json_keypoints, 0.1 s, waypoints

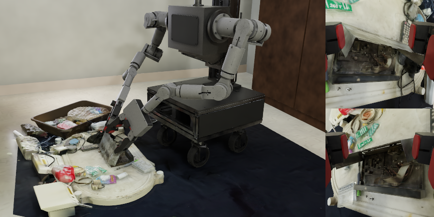R 534 -271 156, 65 45 -62, -7 -77 -64, 106. L 581 -95 155, 38 -59 -71, -5 -78 62, 106. Base. Camera 1266 1439 953, -52 -78 -34, -83 55 0
{"right": {"points": [455.9, -324.4, 230.4, 538.2, -222.2, 196.6, 529.1, -319.0, 116.4]}, "left": {"points": [535.9, -24.5, 240.9, 577.5, -144.8, 194.2, 584.4, -46.2, 116.2]}, "base": [0.0, 0.0, 0.000]}

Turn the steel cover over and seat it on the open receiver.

{"right": {"points": [443.8, -321.9, 218.0, 526.3, -219.4, 185.1, 516.6, -315.2, 103.8]}, "left": {"points": [525.2, -22.2, 230.7, 567.0, -142.5, 184.4, 573.8, -44.0, 106.0]}, "base": [0.2, -0.3, 0.001]}
